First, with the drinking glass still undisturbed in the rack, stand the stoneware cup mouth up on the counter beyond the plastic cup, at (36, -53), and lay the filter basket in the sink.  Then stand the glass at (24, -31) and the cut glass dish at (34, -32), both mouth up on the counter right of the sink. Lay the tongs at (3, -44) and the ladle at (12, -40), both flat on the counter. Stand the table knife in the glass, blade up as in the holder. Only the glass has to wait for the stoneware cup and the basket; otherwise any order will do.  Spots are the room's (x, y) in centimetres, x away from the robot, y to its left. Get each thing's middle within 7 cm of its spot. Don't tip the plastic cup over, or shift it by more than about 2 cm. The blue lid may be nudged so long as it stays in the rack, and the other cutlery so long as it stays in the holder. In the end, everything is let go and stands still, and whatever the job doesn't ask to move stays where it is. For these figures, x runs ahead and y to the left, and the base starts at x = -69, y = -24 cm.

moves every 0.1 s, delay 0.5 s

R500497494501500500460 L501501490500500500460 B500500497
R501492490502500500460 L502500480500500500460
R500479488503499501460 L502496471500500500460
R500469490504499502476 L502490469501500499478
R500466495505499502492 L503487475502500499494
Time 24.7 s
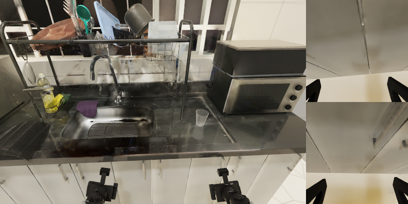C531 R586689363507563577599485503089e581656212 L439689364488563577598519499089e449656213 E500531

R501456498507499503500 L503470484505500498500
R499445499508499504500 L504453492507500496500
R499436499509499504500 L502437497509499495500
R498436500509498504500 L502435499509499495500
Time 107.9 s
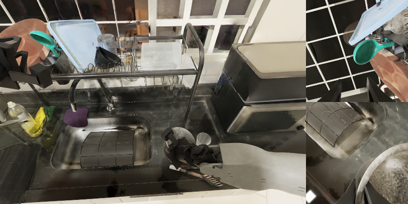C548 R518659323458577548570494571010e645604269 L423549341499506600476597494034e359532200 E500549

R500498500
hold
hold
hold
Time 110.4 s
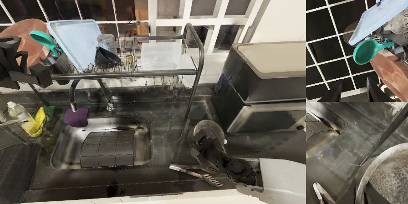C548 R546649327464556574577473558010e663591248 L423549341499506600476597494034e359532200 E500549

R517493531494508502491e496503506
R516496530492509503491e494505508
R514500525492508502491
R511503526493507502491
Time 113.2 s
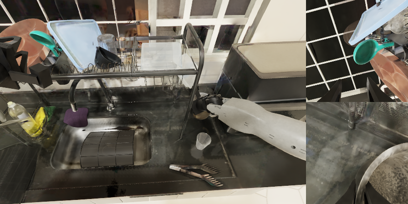C548 R558667390482579559589488544010e638603278 L423549341499506600476597494034e359532200 E500549

R502502507
R502504504
R501508502
R502507501e499493505
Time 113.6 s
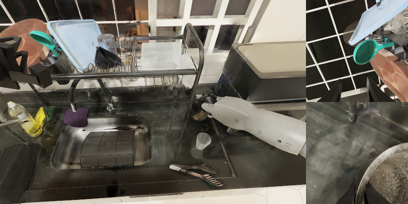C548 R557675393484583553587486547010e633603283 L423549341499506600476597494034e359532200 E500549

R503508500e500492505
R504505502
R504501504
R502502501
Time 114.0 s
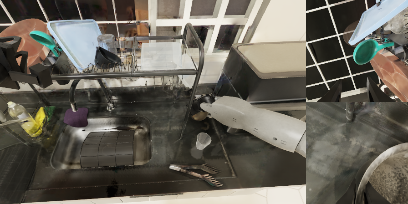C548 R558677395485583553587486547010e632602285 L423549341499506600476597494034e359532200 E500549

R502502500
R502502500
R502501500
R502501500
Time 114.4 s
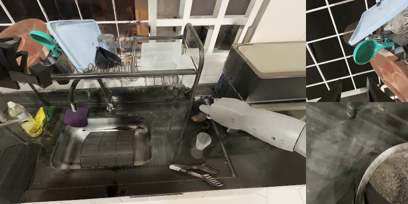C548 R558680395485583553587486547010e631601286 L423549341499506600476597494034e359532200 E500549

R502501500
R502501500
R502501499
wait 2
R501500500500500499523
R501500500500500500523
R501499499500500500518
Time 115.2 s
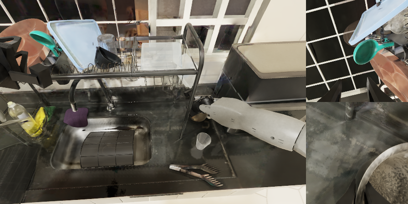C548 R558681395485583553587486547010e631601286 L423549341499506600476597494034e359532200 E500549

R499500497
R499500498
R499500498
hold
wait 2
